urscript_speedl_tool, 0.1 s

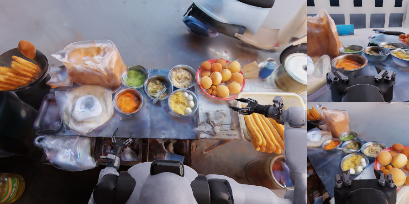R 470 929 441, -63 58 52, 68 9 72, 70. L -183 1094 331, 19 24 95, 98 0 -20, 90. Camera 1264, 0 90 44, 100 0 0

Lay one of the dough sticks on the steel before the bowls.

speedl(in_tool([-0.049, 0.089, -0.110, 0.13, -0.55, 0.18]), a=5) # right
rq_move(67) # right
speedl(in_tool([-0.006, -0.019, -0.079, 0.00, 0.00, 0.00]), a=5) # left
rq_move(0) # left
